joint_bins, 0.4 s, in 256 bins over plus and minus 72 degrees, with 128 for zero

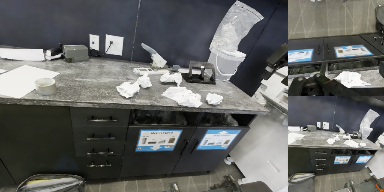R joints -7 -38 -19 -146 -6 114 -17, 345 -159 305, 11 8 -99, 6 99 9, 88. Camera 34 353 432, 80 -25 -54, -18 -97 18

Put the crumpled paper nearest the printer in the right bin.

125 151 137 132 123 152 165 254
